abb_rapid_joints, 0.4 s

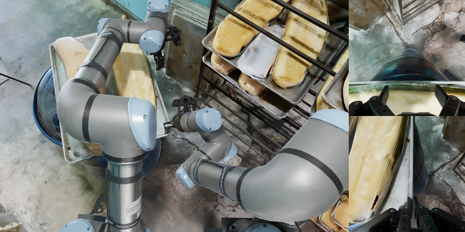R joints -45 -106 -137 3 95 29, 444 10 40, 30 41 -86, 34 -89 -31, 8. L joints -96 -131 -66 -76 95 64, 725 88 97, -4 9 -99, -94 -34 0, 88. Camera 42 -4 1005, 42 0 -91, 2 -100 1
T_ROB_R: MoveAbsJ [-45.4,-105.9,-137.1,3.4,95.1,28.7], vmax, fine, tool0;
T_ROB_R: g_MoveTo 7.9;
T_ROB_L: MoveAbsJ [-96.2,-131.0,-66.2,-75.7,95.3,63.5], vmax, fine, tool0;
T_ROB_L: g_MoveTo 87.6;

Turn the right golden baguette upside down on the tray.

T_ROB_R: g_MoveTo 0.1;
T_ROB_L: MoveAbsJ [-95.8,-132.6,-70.2,-69.9,95.4,64.4], vmax, fine, tool0;
